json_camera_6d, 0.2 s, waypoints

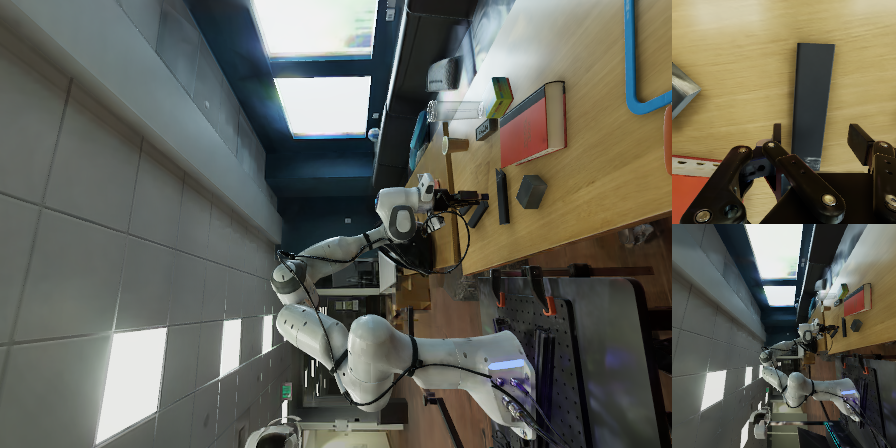R 480 -80 1071, 100 0 -3, 3 16 99, 66. Camera 516, -100 1 4
{"arm": {"position": [0.480, -0.080, 1.071], "rotation": [0.000, 0.987, -0.159, 0.029, 0.159, 0.987], "gripper": 0.066}}

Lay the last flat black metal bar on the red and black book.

{"arm": {"position": [0.519, -0.091, 1.079], "rotation": [0.003, 0.991, -0.132, 0.037, 0.132, 0.991], "gripper": 0.066}}
